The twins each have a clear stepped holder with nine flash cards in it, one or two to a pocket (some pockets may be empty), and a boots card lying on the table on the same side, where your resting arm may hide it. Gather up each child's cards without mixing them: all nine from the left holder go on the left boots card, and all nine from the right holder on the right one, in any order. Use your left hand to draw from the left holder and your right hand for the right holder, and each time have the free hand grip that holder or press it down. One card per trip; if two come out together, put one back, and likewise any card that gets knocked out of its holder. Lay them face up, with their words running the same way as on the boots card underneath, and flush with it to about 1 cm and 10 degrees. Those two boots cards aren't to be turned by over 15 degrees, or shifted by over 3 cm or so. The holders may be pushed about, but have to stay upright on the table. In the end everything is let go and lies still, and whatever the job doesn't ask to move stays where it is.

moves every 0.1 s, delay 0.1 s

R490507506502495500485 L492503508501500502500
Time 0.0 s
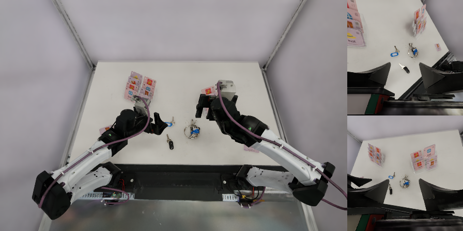C560 R532666362487543589599516507090 L478696359563541566578463450091

R480514511504491500485 L484505516502499504500
R462525521507483500462 L470510529503499507500
R448526530511477502472 L463512537504500509500
R435527539514471504460 L457513544506501511500
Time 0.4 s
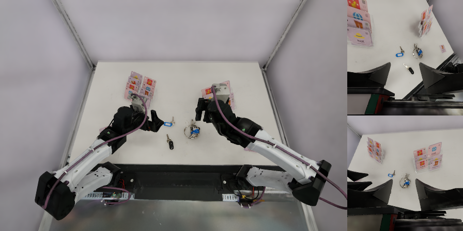C560 R527675364481545587598513515058 L471699365557545569582465454091

R426525542517467506471 L456509548509503512500
R420519543520464508464 L456503553512505513500
R417514543523462510480 L456496558515506513500
R417510542524461511484 L457491561517507513500
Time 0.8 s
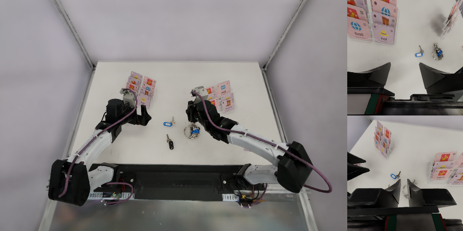C560 R510694374458543580590511541010 L453710377547554570588475460091

R418507541525461511495 L456490562518507513500
R419505539525461511500 L461489556517506512500
R418498540526462512500 L465489551516506511500
R423487538526466514500 L476486541514506509500
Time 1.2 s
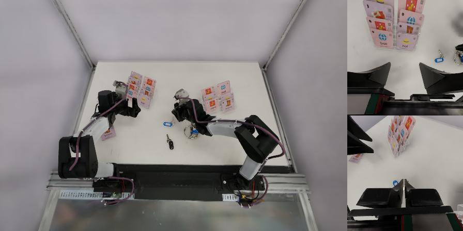C560 R490714385433538564572510569000 L438714392541555573590488459091

R432484533525471514500 L482484535513506508500
R449482523520480511500 L491482525511505505500
R462483517516487509500 L496482518510504503500
R476478511513493508500 L499482513508503502500
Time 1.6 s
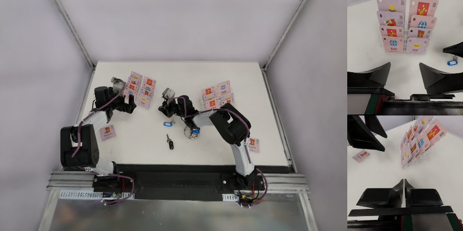C560 R473721394417526549552506585000 L432715400539554575590496456091

R483474508512496507500 L499483511507503501500
R488474507510497506500 L500484510506503501500
R490475507509498506500 L500484510506503500500
R490476506509498505500 L500486509505502500500
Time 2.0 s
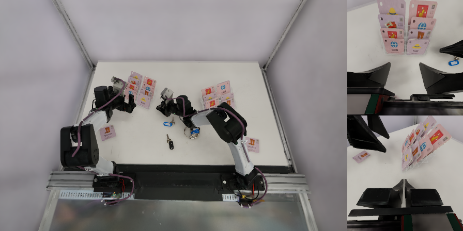C560 R471721395415523548550504586000 L432714401539552576589498455091

R490476506508498505500 L499491506504501500500
R491480506507498504500 L500496503
R494487503505498503500
R497495500
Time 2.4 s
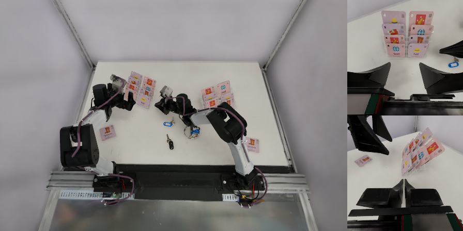C560 R469716397414516548549501587000 L432711403540549577589500454091

R499502498
R500505499
R501505499
R501504499
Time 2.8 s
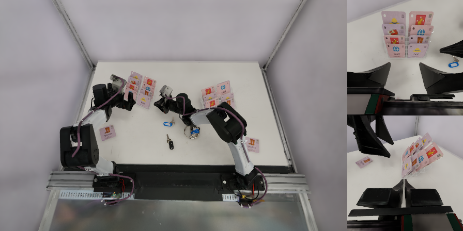C560 R469715397413514548548499588000 L432710403540549577589500453091

R501502499
R501502499
R501502499
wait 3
R493505500
R485508500500500500500
R476512503501500501500
R470512506502501502500
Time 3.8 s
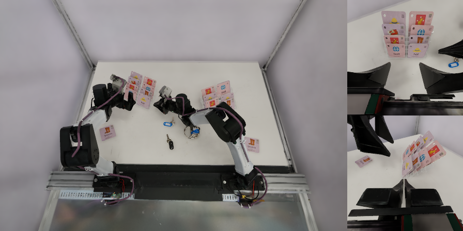C560 R468716397413515547548500588000 L432711403540549577589500453091

R474507508503502503500
R481500510503503503500
R490492510503503504500
R494488510503504504500
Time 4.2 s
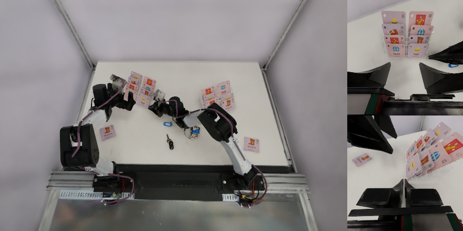C560 R460723396412516544545500589000 L432711403540549577589500453091

R497488508503503503500
R497491507502503503500
R497491506502503503500
R497492506502503503500
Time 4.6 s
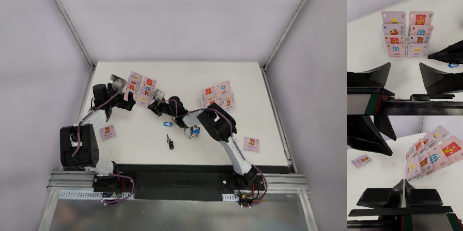C560 R459722397412514545546499589000 L432711403540549577589500453091

R498493505502503502500
R498495503
R499498501
hold
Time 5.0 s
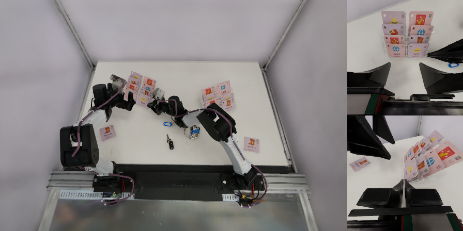C560 R459721399413512548548498588000 L432711403540549577589500453091

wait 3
R503500502
R506500505498500501500
R506504505
R505507504
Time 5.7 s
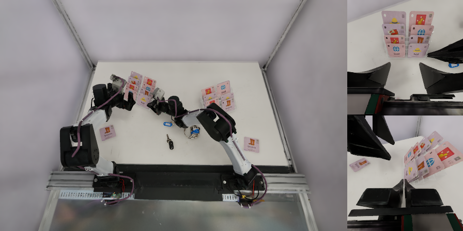C560 R458720399413511548548498588000 L432711403540549577589500454091

R503511502 L510498502499501500494
R503514502 L519495503498502501494
R504520502 L536491508496503502500
R505524501 L551487511495504502500
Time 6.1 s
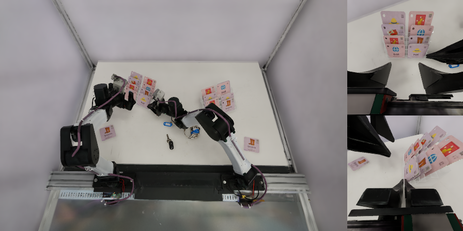C560 R458724399413512548548499588000 L434710403540550577588501453086

R505518501 L546503514494502501500
R506516501 L532523514494499501500
R507516500497500497500 L513534511494497500500
R507516500496500496500 L504530511497496500500
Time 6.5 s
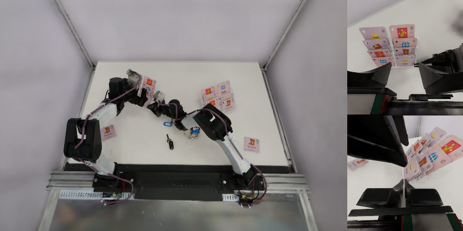C560 R458725399413507548548498588000 L449712408544554572585501447086

R507517500496500496500 L502510509501497499500
R507517500496500496500 L501498507503498499500
R507516499496500496500 L502495504503499499500
R506516499496500496500 L503497502
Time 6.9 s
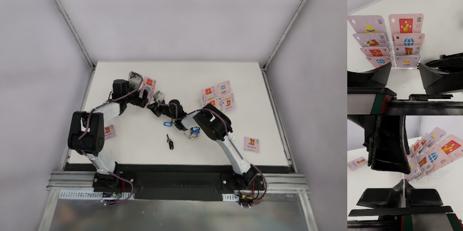C560 R458725399413507548548498588000 L448717410541556572586501450086

R506516500496500496500 L503498501
R506515499496500496500 L503498500
R506515499497500496500 L503499499
R505515499497501496500 L502500498
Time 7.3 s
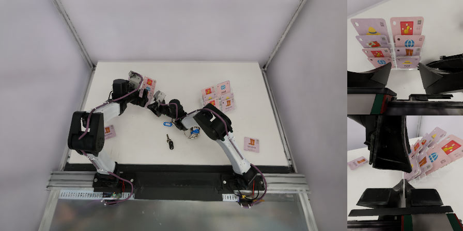C560 R458725399412507547547498588000 L449717411541555573587501450086

R505515499497501497500 L501501498
R505514499496501497500 L500501498
R505514499497501497500 L500502498
R505514499497501497500 L500502498
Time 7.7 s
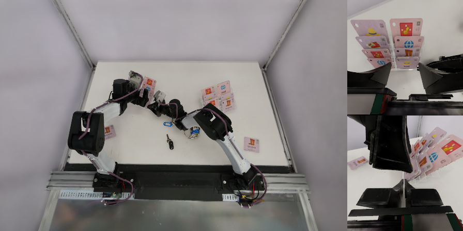C560 R458725399412507547547498588000 L449716411541554573587501450086

R504513499497501497500 L500501498
R504512499497501497500
R503512499497501497500
R503512499497501497500
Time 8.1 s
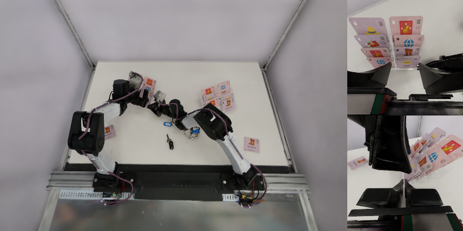C560 R459725399412507547547498588000 L449717410541555573587501450086

R503512499497501497500
R503512499497501497500
R503512499497501497500
R503512499497501497500
R503512499497501497500
R503512500497501497500
R503512499497501497500
R504515499497501497500
R504518498497501497500
R504517498497501497500
R503517499497501497500
R503517499497501497500
R503517499497501497500
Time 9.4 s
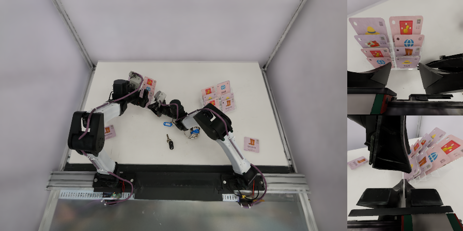C560 R459725399412506547547498588000 L449717410541555573587501450086

R503517499497501497500
R503517499496501497500
R503517499496501497500
R503517499496501497500
R503517499496501496500
R503517499497501496500
R503517499496501496500
R503517499496501497500
R503517499496501497500
R503517499496501497500
R503517499496501496500
R503517499497501496500
R503518499496501496500 L503502500501499500500
R503517499496501497500 L506503500502499500500
R503517499496501497500 L506504502
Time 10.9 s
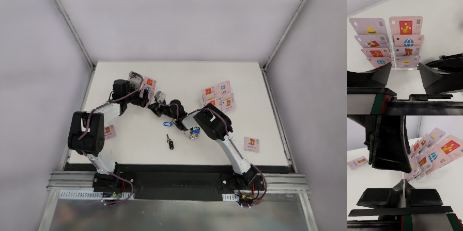C560 R459725399412506547547498588000 L449717410541555573587501450086

R503517499496501497500 L505501507503498500500
R503517499496501496500 L502500512504498499500
R503517499497501496500 L502502513503498499500
R503517499497501496500 L502505513
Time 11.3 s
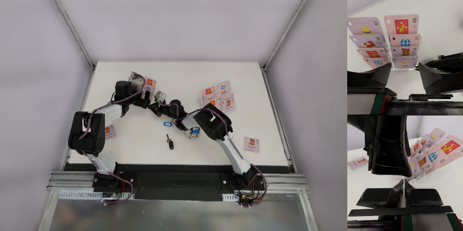C560 R459725399412506547547498588000 L451718410541554573586502450086

R503517499496501497500 L503508513
R503517499496501497500 L503510513
R503517499496501497500 L504508514
R503517499496501496500 L503504514
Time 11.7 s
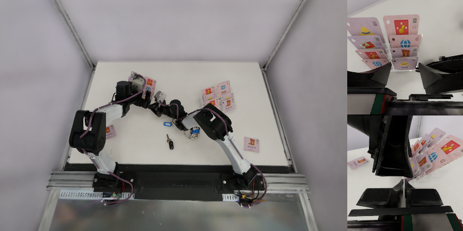C560 R459725399412506547547498588000 L452719410541554573586502450086

R503518499496501496500 L502501514
R503517499497501496500 L502498514
R503517499496501497500 L502498514
R503517499496501497500 L501498514
R503517499496501497500 L502498513
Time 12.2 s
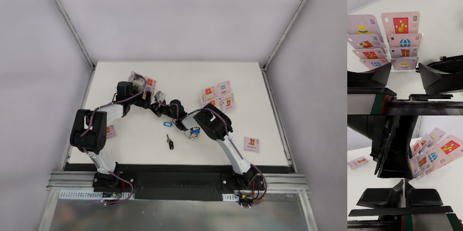C560 R459725399412506547547498588000 L452720411541554573587502450086

R503517499496501496500 L501499511
R503517499497501496500 L500499507
R502517498496500496500 L500499505
R501517497496500497500 L499499503
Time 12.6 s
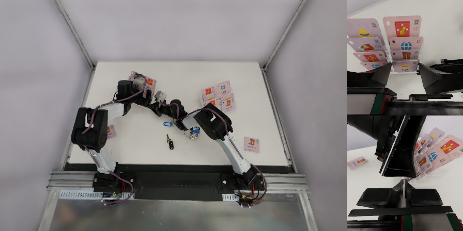C560 R459725399412506548548498588000 L453720413541553574587501450086

R501517497496500497500 L499499502
R500517496496500497500 L499500501
R500517496496500496500 L499500501
R500517496496500496500
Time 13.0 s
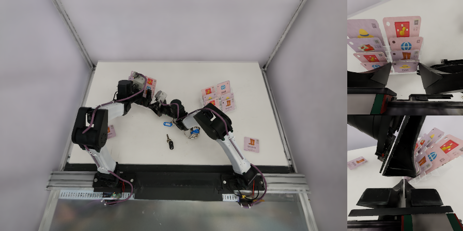C560 R460725400413506548548498588000 L453720414542553574587501451086

R500517496496500496500
R500517496496500496500
R500517496496500496500 L496496496501499500500
R500517496496500496500 L494491491501499499500
R500517496496500496500 L492488486501498498500
R500517496496500496500 L491485482501498497500
R500517496496500496500 L495490485501499497500
R500517496496500496500 L498498492
R500517496496500496500 L498504494
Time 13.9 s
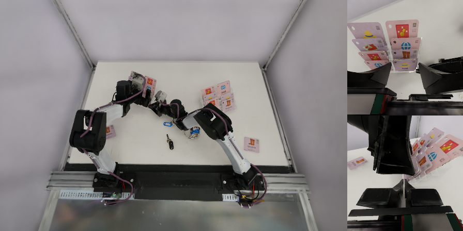C560 R460725400413506548548498588000 L452717413541550576587502451086

R500517496496500496500 L498508492496500498500
R500517496496500496500 L498511490495500499500
R500517496496500496500 L497512489494500499500
R500517496496500496500 L497512489494500499500
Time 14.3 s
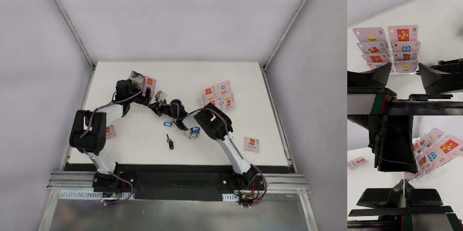C560 R460725400413506548548498588000 L453715414541547578587503452086

R500517496496500496500 L497512489494500499500
R500517496496500496500 L497512489495500499500
R500517496496500496500 L497511490495500499500
R500517496496500496500 L499507492496500499500
R500517496496500496500 L501501496
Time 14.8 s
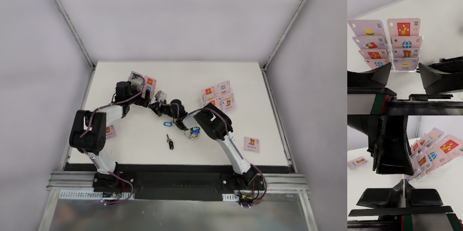C560 R460725400413506548548498588000 L451718412541550576588501453086

R500517496496500496500 L502498498
R500517496496500496500 L502497499
R500517496496500496500 L502497500
R500517496496500496500 L502496500
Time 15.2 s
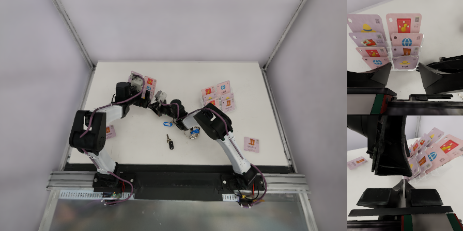C560 R460725400413506548548498588000 L451719411540552576588499453086

R500517496496500496500 L501496500
R500517496496500496500 L501496501
R500517496496500496500 L501496501
R500517496496500496500 L500496501
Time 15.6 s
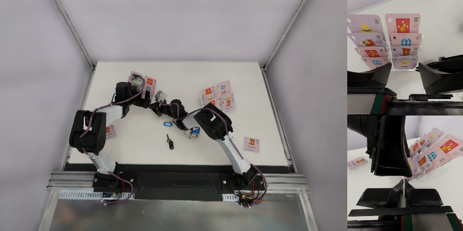C560 R460725400413506548548498588000 L452719411541552575588499452086

R500517496496500496500 L500496501
R500517496496500496500 L502494503
R500517496496500496500 L504492506
R500517496496500496500 L504493507
R500517496496500496500 L505493508
R500517496496500496500 L504493510
R500517496496500496500 L504495511
R500517496496500496500 L504497512
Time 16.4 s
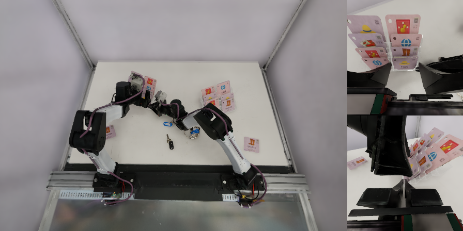C560 R460725400413506548548498588000 L452719411541551575588499452086

R500517496496500496500 L505499512
R500517496496500496500 L504501512
R500517496496500496500 L504504511
R500517496496500496500 L504506510
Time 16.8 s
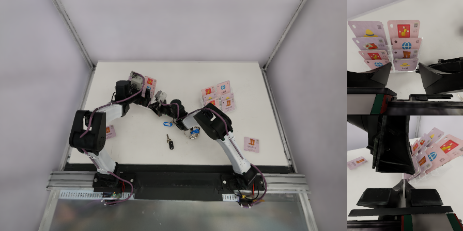C560 R460725400413506548548498588000 L452717412541550576588499452086

R500517496496500496500 L504505509
R500517496496500496500 L504504509
R500517496496500496500 L504502509
R500517496496500496500 L504503509
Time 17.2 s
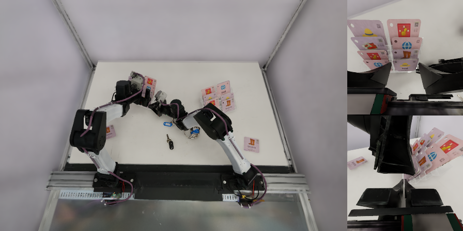C560 R460725400413506548548498588000 L452718413541551576588499453086

R500517496496500496500 L503503507
R500517496496500496500 L502502504
R500517496496500496500 L501499502
R500517496496500496500 L500497503
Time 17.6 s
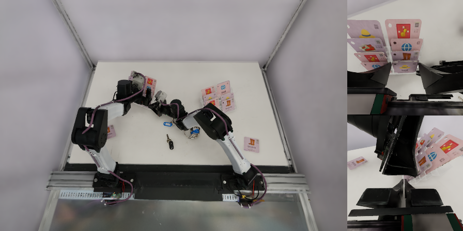C560 R460725400413506548548498588000 L453719414542552575588498452086

R500517496496500496500 L500497502
R500517496496500496500 L499498502
R500517496496500496500 L499498501
R500517496496500496500 L499498501
R500517496496500496500 L499498501
R500517496496500496500 L499498501
R500517496496500496500 L500498501
R500517496496500496500
R500517496496500496500 L499499501501499500488
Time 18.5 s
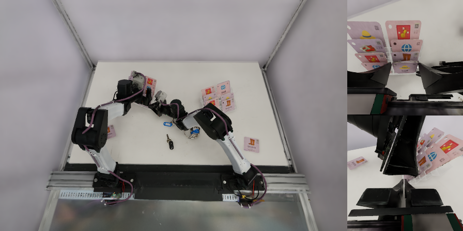C560 R460725400413506548548498588000 L453719414542551575588499452086

R500517496496500496500 L499499501501499500488
R500517496496500496500 L499499501501500500491
R500517495496500496500
R500517495496500496500
